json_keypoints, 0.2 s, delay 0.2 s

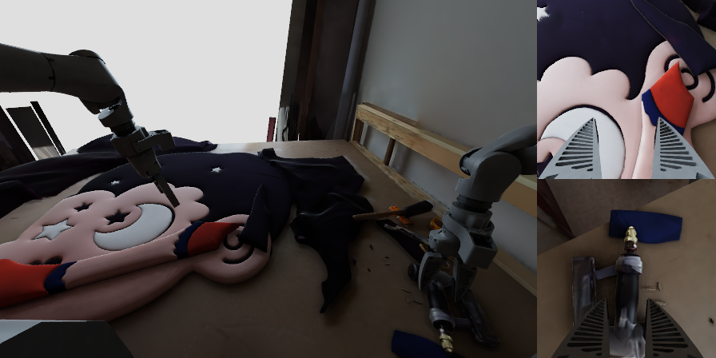R 112 -420 40, -19 5 -98, 36 93 -3, 63. L 357 350 162, 16 -17 -97, -73 -69 0, 97. Base. Camera -229 23 570, 86 0 -50, 0 -100 0
{"right": {"points": [134.0, -425.2, 158.2, 96.8, -458.3, 41.5, 126.8, -381.2, 39.3]}, "left": {"points": [337.4, 370.6, 278.7, 314.3, 310.1, 162.0, 399.3, 390.7, 162.1]}, "base": [0.0, 0.0, 0.000]}

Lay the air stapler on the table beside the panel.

{"right": {"points": [134.2, -425.4, 145.0, 103.9, -440.3, 27.9, 119.2, -400.6, 26.6]}, "left": {"points": [337.4, 370.7, 278.6, 313.7, 309.9, 161.8, 399.5, 391.3, 161.9]}, "base": [0.0, 0.1, 0.000]}
